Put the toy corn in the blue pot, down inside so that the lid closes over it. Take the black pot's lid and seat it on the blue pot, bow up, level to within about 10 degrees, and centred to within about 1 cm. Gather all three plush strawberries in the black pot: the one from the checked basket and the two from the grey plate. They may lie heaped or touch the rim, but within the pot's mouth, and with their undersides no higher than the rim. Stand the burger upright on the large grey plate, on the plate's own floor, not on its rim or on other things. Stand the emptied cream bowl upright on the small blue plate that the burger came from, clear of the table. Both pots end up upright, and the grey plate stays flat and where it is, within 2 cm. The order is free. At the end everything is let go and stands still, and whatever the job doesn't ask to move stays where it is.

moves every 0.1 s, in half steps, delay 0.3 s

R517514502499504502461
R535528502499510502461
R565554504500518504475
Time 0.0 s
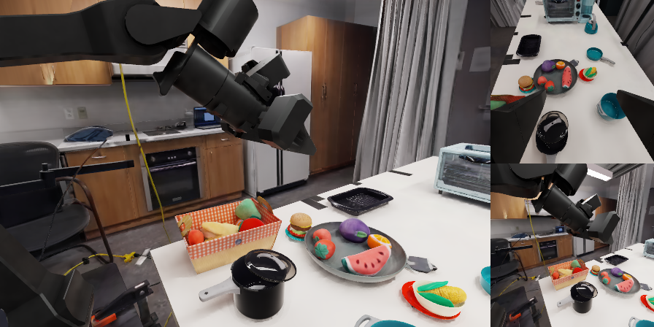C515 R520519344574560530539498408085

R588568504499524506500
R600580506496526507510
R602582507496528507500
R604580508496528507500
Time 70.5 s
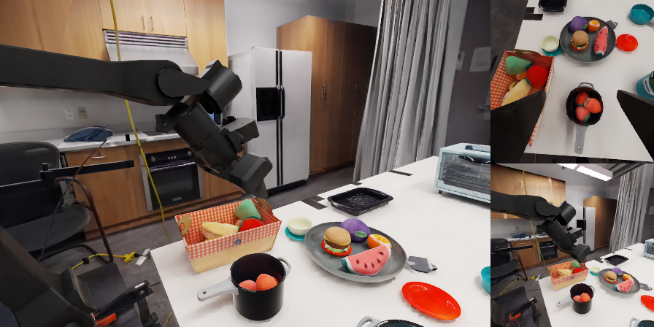C515 R502542361551578537556502417086

R494494495
hold
hold
hold
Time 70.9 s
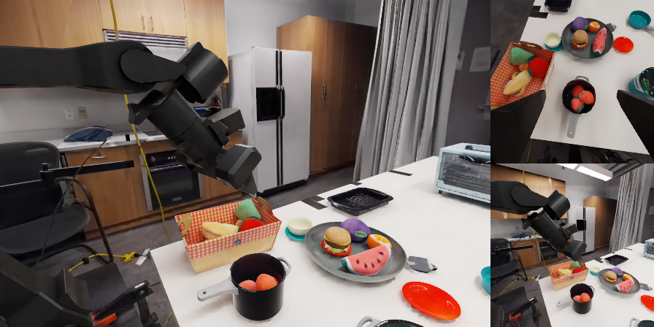C515 R497538355550577539561500421086

hold
hold
hold
hold
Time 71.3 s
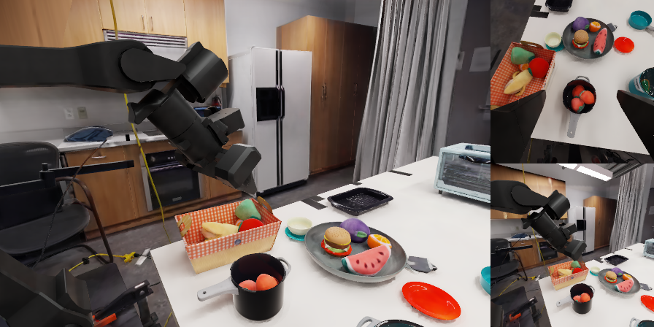C515 R497538355550577539561500421086

hold
hold
hold
hold
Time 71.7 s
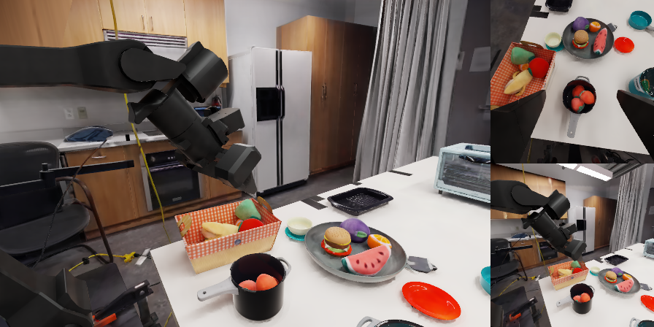C515 R497538355550577539561500421086

hold
hold
hold
hold
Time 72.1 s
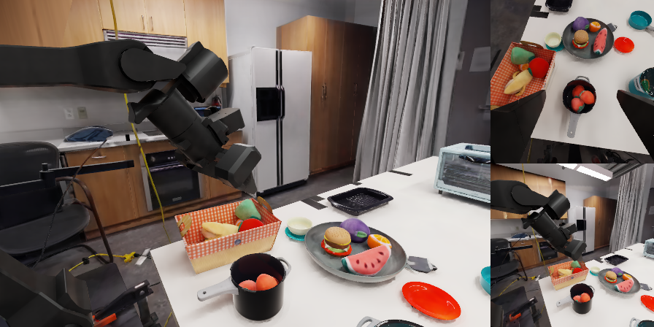C515 R497538355550577539561500421086

done
